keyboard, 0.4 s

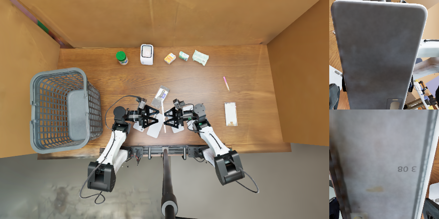R 2 781 66, -99 3 -12, -5 80 60, 81. L -48 759 78, 100 1 0, 1 -81 -59, 95. Camera 1019, 0 99 15, 100 0 0

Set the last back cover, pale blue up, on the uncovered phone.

R> r1 x4 L> d13 f1 q1
